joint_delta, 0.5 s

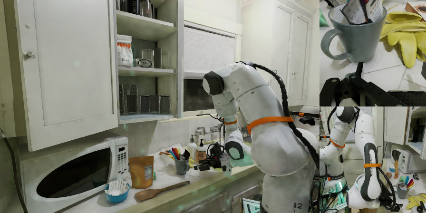R joints -36 32 -34 -142 120 103 19, 330 -415 51, 91 -15 -38, -16 -99 0, 88. Camera 170 557 519, 39 -92 -9, -92 -39 0

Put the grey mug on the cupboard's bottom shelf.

R543507553504599556492499
